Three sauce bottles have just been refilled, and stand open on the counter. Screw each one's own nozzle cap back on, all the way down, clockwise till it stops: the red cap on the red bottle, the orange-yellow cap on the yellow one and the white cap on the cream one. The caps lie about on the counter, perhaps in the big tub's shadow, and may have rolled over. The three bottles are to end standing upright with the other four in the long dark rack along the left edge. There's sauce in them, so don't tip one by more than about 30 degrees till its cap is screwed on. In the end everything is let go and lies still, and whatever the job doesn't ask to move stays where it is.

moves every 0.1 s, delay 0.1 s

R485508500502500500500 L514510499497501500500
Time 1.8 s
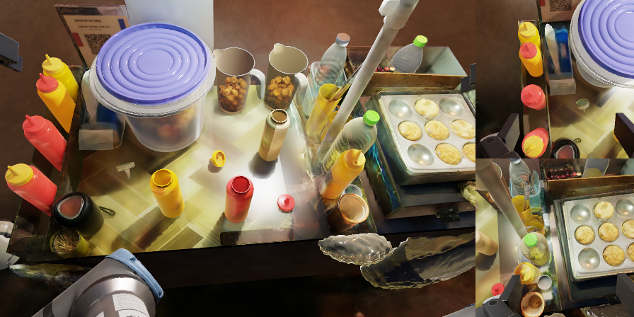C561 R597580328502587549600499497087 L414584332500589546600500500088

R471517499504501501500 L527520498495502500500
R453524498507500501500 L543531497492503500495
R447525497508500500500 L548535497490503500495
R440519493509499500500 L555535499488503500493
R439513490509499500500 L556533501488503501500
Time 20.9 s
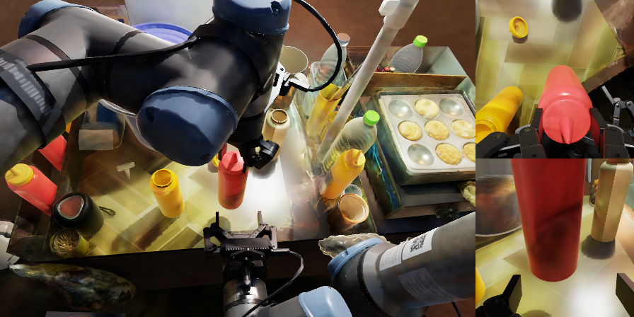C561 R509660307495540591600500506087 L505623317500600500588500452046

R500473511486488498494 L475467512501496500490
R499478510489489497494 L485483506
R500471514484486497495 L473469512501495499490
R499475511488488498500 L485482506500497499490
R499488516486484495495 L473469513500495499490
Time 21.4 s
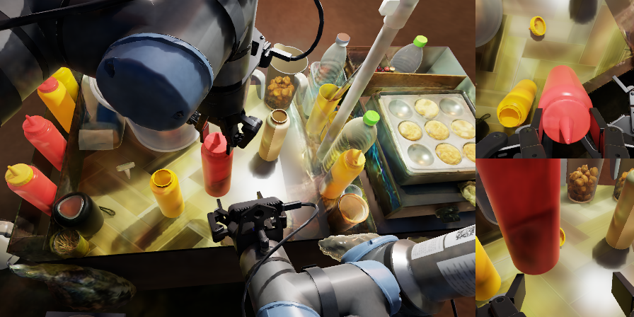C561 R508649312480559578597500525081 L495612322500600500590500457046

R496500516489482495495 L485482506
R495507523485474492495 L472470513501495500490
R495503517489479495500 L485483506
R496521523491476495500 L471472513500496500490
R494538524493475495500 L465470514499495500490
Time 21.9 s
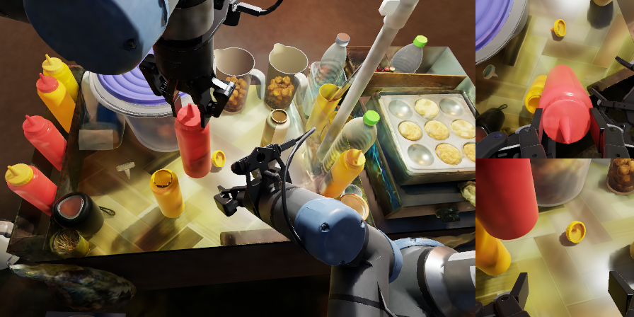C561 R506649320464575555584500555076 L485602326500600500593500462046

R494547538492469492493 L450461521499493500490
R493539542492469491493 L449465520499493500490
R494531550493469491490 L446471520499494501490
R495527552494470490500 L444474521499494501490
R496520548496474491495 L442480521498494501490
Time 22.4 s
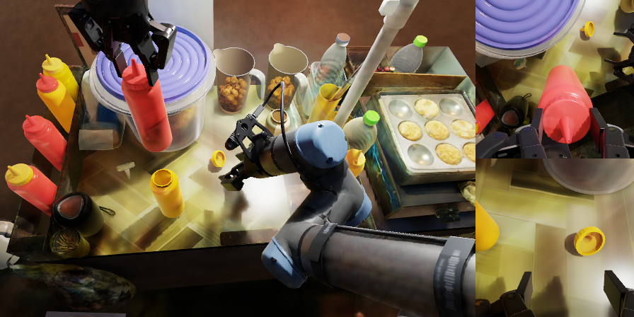C561 R503666338455585526549500587067 L463587335499600498596500472046

R496517542497477491500 L441483521498494500490
R498510523498487495500 L440489521498493500490
R499505510499495498500 L440492522499492500490
R501501499 L440497523500491500490
L440501522500491500490
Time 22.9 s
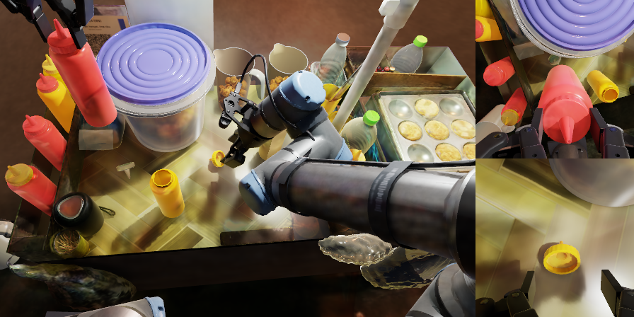C561 R502671351458590511527500596064 L436581345499600495598500483046

L440506523501490500490
L440509523502490500490
L440511524503489500490
L440512524503489500490
L447511521503490500490
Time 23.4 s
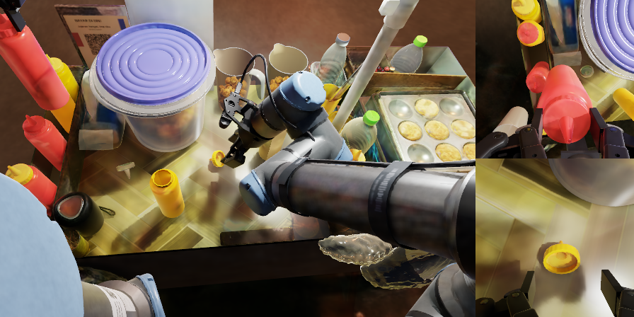C561 R502671351458590512527500596064 L408585355500600497600500499046

L454510518503491500490
L474505511502495500490
L489502505
hold
hold
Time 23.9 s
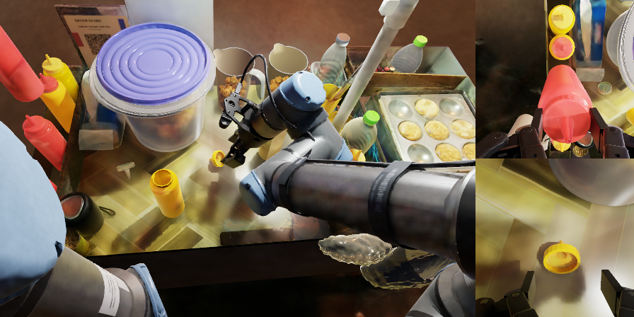C561 R502671351458590512527500596064 L394588361500600500600500508046

hold
R494509500 L500514501
R489518500500501499500 L499528502
R486525500 L499536501
R486524501500502500500 L500533500
R488522503 L500532499
R489520503 L500532499
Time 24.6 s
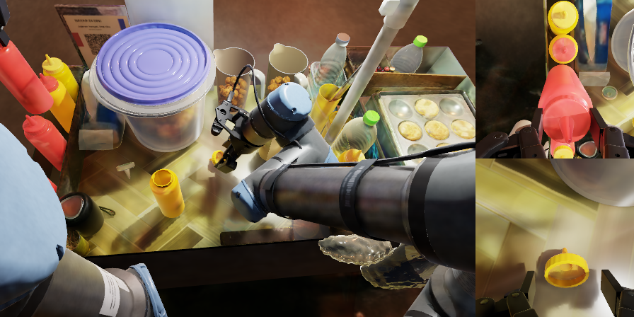C561 R497679351458590512529500596064 L393601361500600500600500508046

R494512502500499500490 L500531500
R496505501500499500490 L500531500
R499500500500500500460 L500531500
R499500500500500500460 L500533499
R500500500500500500460 L501535500
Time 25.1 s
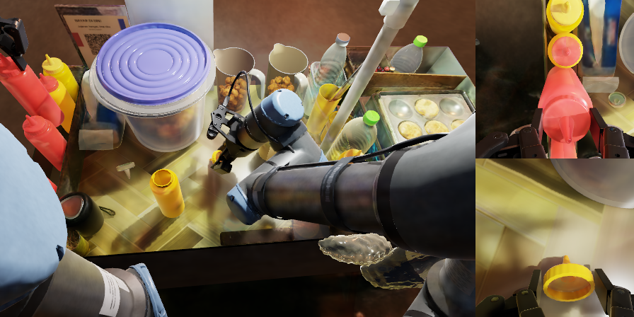C561 R495683352458590512529500596049 L393615361500600500600500508046

R500500500500500500460 L501537500
R500500500500500500460 L501540500
R500500500500500500460 L501541499
L501538500
L501534500
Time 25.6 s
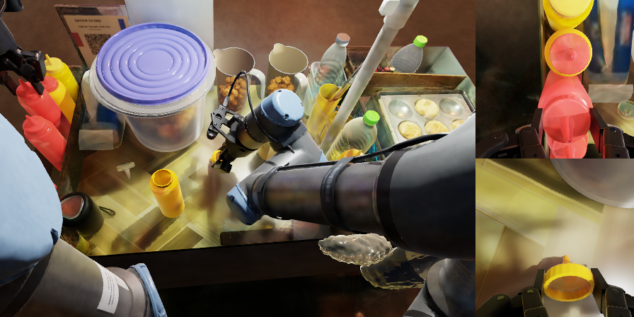C561 R495683352458590512528500596045 L393633361500600500600500508046

L501524500
L501516500
L501506500
L501503500
hold
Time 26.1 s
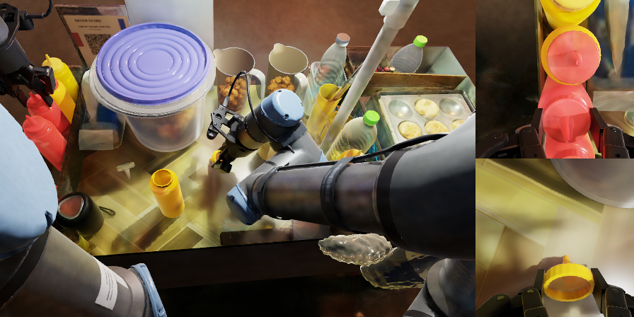C561 R495683352458590512528500596045 L394641361500600500600500508046

hold
L500500500499500500514
L500500500499500500514
R503484498500501501490 L500492500499500500514
R507467495501502502490 L500485500500500500511
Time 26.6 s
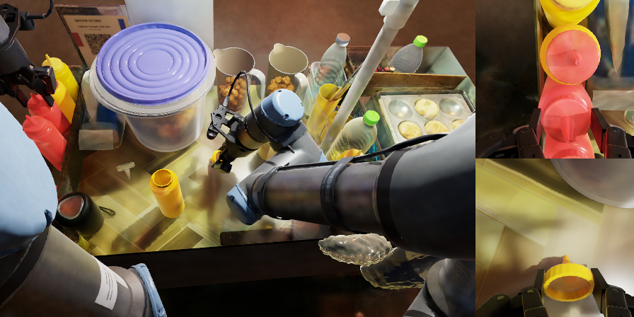C561 R495683352458590512528500596045 L394641361500600499600500508054

R503471486506508514490 L502467498500500499500
R500484481508511520490 L502474499
R494498476510514526490 L503463498499501498500
R496494477509512524490 L502479499
R485477477510509524490 L521480487496506488500
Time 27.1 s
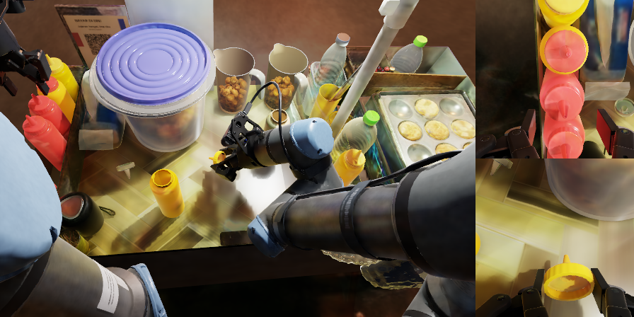C561 R495674345440574529542499591045 L395629361502600499600498508060

R476457480511504523490 L538491476493510479500
R466444486510500519490 L552486468492513472500
R468444490507497515490 L552486468493513473500
R467441494506495512490 L552484468494512473500
R466440493506494512490 L551482469495511474500
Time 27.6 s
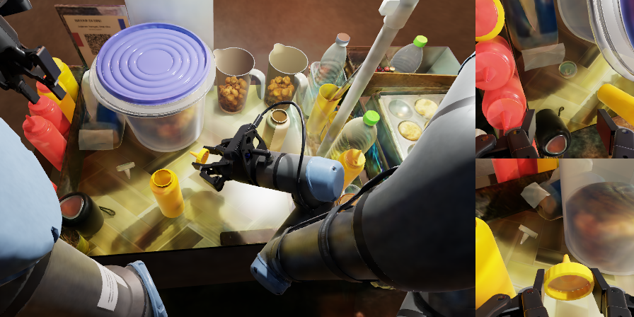C561 R484654338421547540545500589045 L414624349535593485593464493060

R465441491506495513490 L551481470496510474500
R464442488506495515490 L551481470497510474500
R462447483508497521490 L551481469498509473500
R460450478510498525490 L551482469498508473500
R462462474511500526490 L545485472499507475500
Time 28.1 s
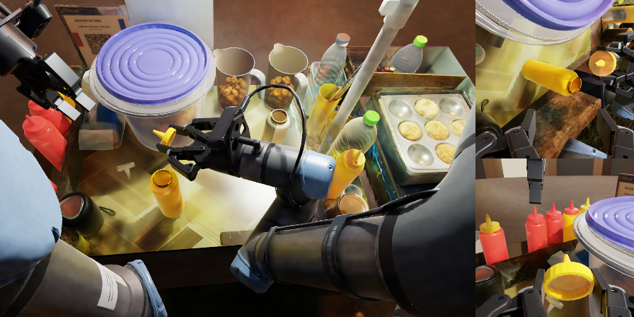C561 R467627332410521538538500592045 L437615335567569472568428483060

R465469475510500525490 L540487476499506478500
R480485484506500515490 L523493486500503487500
R492494494502500506490 L509497494499501495500
hold
hold
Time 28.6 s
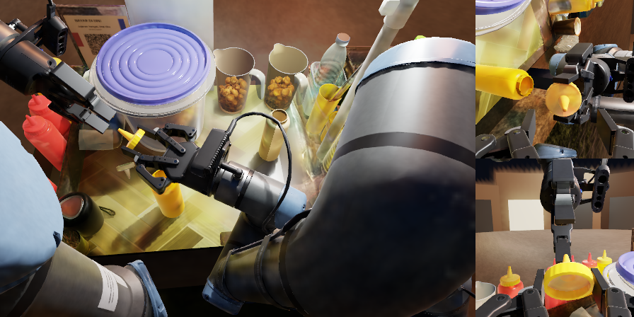C561 R457618325408493538538500592045 L450611327579552467548414481060

hold
hold
L512507497
L524515494501500500500
L529518491
L524514492
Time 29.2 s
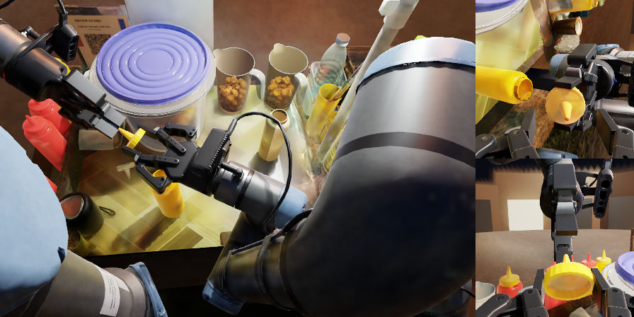C561 R457617325408493538538500592045 L455614326579552467548414480060

L514508494
L507504497
L501501499500500500492
L501500499500500500492
L501500499500500500460
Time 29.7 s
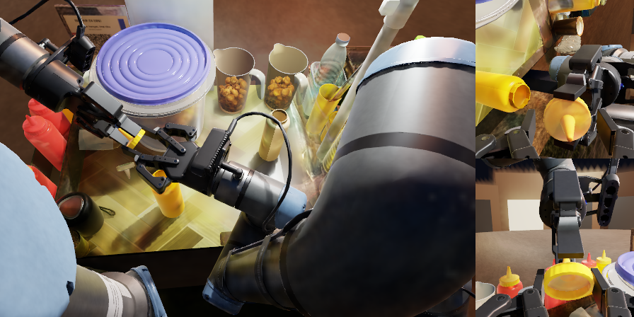C561 R457617325408493538538500592045 L459617324579552467548414480056

L501500499500500500460
L501500499500500500460
L501500500500500500460
L501500500500500500460
L501500500500500500460
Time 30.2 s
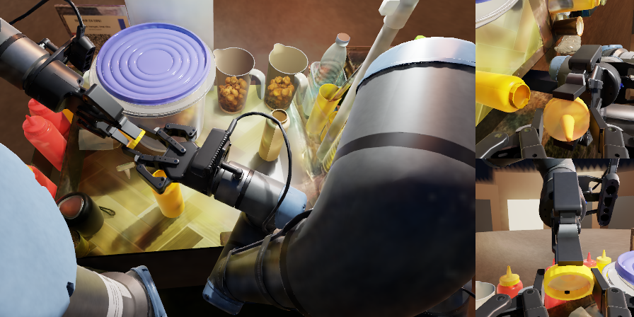C561 R457618325408493538538500592045 L460617324579552467548415480045

R500499500500500501527
R501499499500500501527 L501500499500501501490
R509500496500500501527
R516502493500500500520
R519512487499498496511
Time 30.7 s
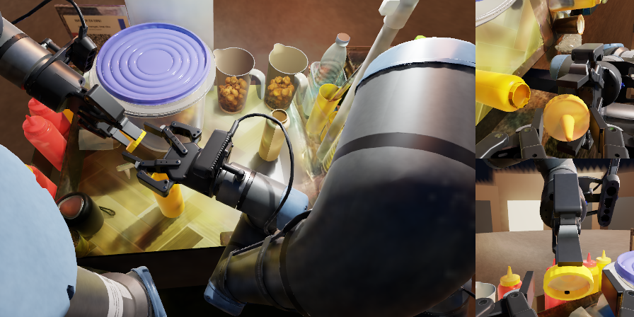C561 R458618324408492538538500592068 L460618324578552467548415480045

R516521482497497492500
R518539483495494486507 L503511492507500516490
R522550487494493484500 L507524484514500533490
R528558492494492483506 L512535474521500549490
R531558493495493484500 L513538472522500554490
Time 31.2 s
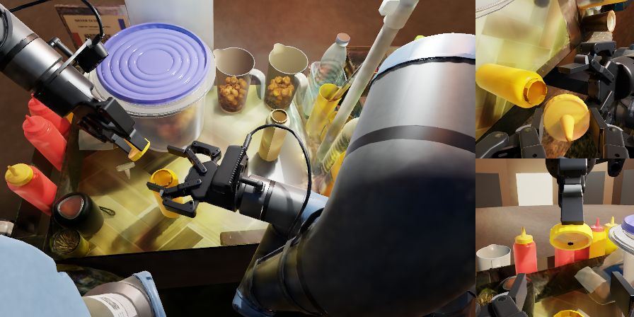C561 R468633317406511531531500595079 L461623320561575474569433471045

R526560495495496484505 L512536473521500552490
R520563496495499484500 L510532476519500547490
R510558498496501485505 L506519486511500527490
R506551499497502487500 L503508494505500511490
R502530500498502492500
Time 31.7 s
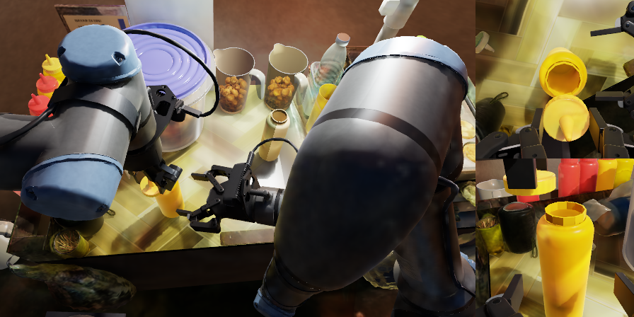C561 R477659315410536526527500596085 L466636311500600500592500461045

R501513499499501497500
hold
hold
hold
hold
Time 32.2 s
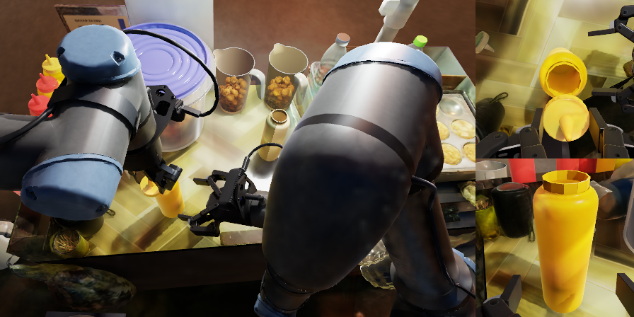C561 R477665315412540526529500596087 L466636311500600500592500461045

hold
R492506502 L502502506
R483511504 L505505514
R476513506500500499491 L508506519
R476512507499500499491 L508506520
R477511507499500500486 L506507513
R479511507500501500494 L503508508
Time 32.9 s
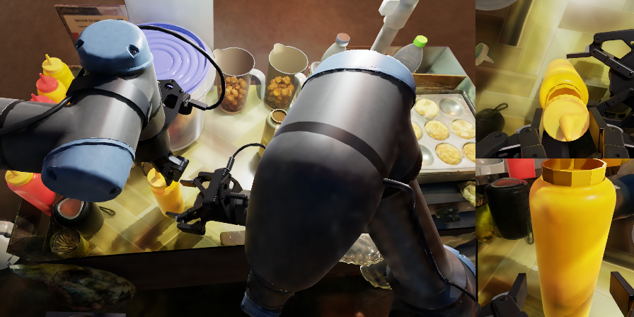C561 R469669317413541526528500596078 L468639317500600500592500461045

R487507504500501500494 L501505502
R495503502 L500503501
hold
hold
L500501499
